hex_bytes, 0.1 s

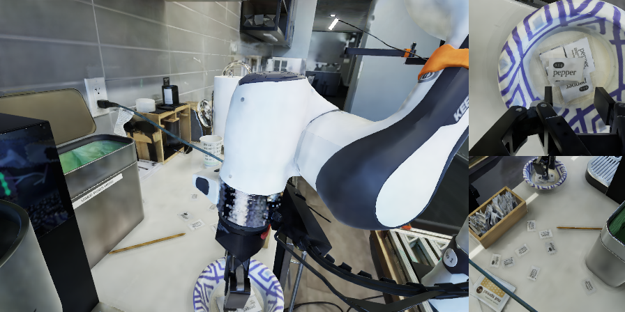R 14 359 259, -8 100 0, 3 0 -100, 49. Camera 400, 2 40 92, 100 -6 0

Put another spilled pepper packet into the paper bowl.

7D379C774807804826735
